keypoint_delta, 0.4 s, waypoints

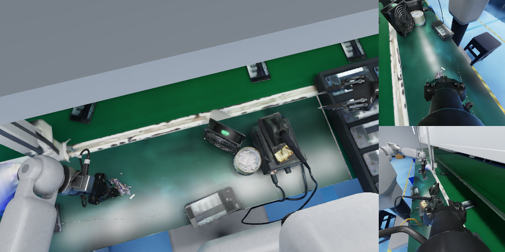R 362 800 329, -81 59 4, 5 0 100, 40. L -223 1028 99, 46 88 -8, -16 -1 -99, 1. Camera 1042, 0 95 30, 100 0 0

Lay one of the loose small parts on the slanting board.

R500500500499500496500500505 L560465493500501507499501498
